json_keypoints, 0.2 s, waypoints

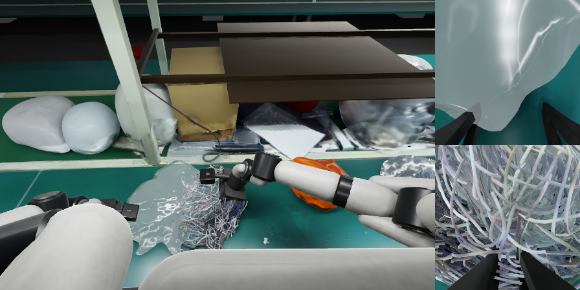R 428 39 54, -3 40 -91, 100 3 -2, 15. L 343 364 23, 3 -16 -99, -100 -3 -2, 59. Base. Camera 63 59 672, 70 -1 -71, -1 -100 0
{"right": {"points": [431.4, -9.6, 163.7, 410.6, 38.5, 54.3, 445.6, 39.4, 53.6]}, "left": {"points": [340.0, 383.0, 141.8, 303.7, 362.9, 22.4, 383.1, 364.9, 24.3]}, "base": [0.0, 0.0, 0.000]}

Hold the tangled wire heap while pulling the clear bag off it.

{"right": {"points": [434.7, -33.0, 165.0, 421.2, 15.5, 55.6, 441.2, 16.0, 55.1]}, "left": {"points": [337.9, 409.3, 140.8, 321.7, 390.5, 21.8, 360.7, 391.4, 22.8]}}
